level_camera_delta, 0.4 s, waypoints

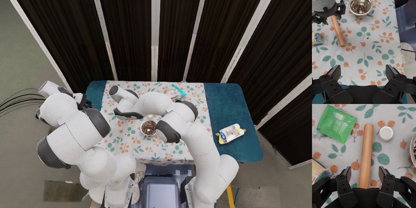R -144 1101 679, 29 94 16, 44 2 -90, 54. L -387 943 540, 51 86 -1, -1 0 -100, 85. Camera 1176, 2 83 56, 100 -2 0

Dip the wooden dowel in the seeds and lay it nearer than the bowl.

R492500497499511498499 L500500500500500500501
